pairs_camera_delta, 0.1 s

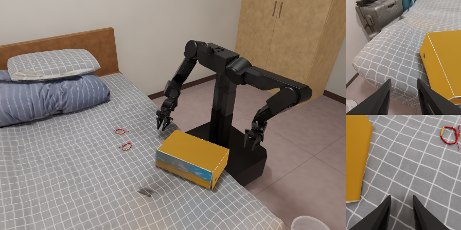R -80 89 1676, -32 94 -10, -86 -25 44, 33. L 407 175 1380, -50 75 -43, -84 -29 47, 39. Camera 1097, 0 -83 -56

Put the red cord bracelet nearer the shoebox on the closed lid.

R: position x=-77 y=+6 z=-42 rotation rx=+7.3 ry=+7.9 rz=-0.1 grip=+1 | L: position x=+0 y=+0 z=+0 rotation rx=+0.1 ry=+0.0 rz=+0.0 grip=+1
